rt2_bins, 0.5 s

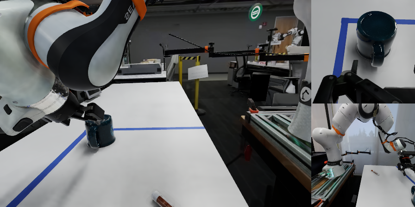R 640 5 127, 6 -75 -66, -100 -8 0, 88. Camera 374 436 310, 11 -95 -28, -99 -11 -4

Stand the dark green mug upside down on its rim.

0 128 128 128 128 128 128 1
